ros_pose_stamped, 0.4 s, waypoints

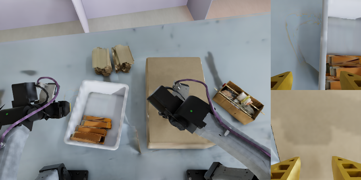R 250 -134 215, 50 -9 -86, -28 -96 -6, 36. L 271 317 176, 49 -16 -86, -8 -99 13, 52. Camera 3 -1 858, 45 1 -89, 0 -100 -1
right_pose: {position: {x: 0.2498, y: -0.1343, z: 0.2149}, orientation: {x: 0.954, y: -0.143, z: 0.264, w: 0.008}}
right_gripper: {position: 0.0355}
left_pose: {position: {x: 0.2709, y: 0.3167, z: 0.1757}, orientation: {x: 0.963, y: -0.022, z: 0.256, w: 0.075}}
left_gripper: {position: 0.0521}

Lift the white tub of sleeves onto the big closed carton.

right_pose: {position: {x: 0.2519, y: -0.0200, z: 0.2097}, orientation: {x: 0.949, y: -0.121, z: 0.293, w: -0.005}}
right_gripper: {position: 0.0367}
left_pose: {position: {x: 0.2772, y: 0.3020, z: 0.1599}, orientation: {x: 0.952, y: -0.033, z: 0.285, w: 0.106}}
left_gripper: {position: 0.0484}
